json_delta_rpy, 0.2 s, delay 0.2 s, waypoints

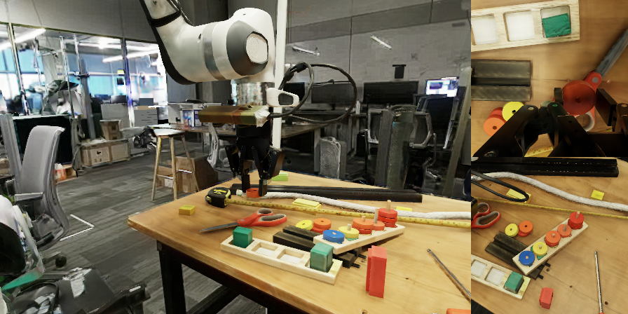R 479 124 96, -4 -3 -100, -17 98 -2, 35. Camera 63 -305 298, 63 74 -22, 76 -65 -3

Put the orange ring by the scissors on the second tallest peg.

{"arm": {"position": {"x": 40.3, "y": -45.3, "z": -1.0}, "rotation": {"roll": 0.6, "pitch": 1.0, "yaw": -4.0}, "grip": 0.00}}
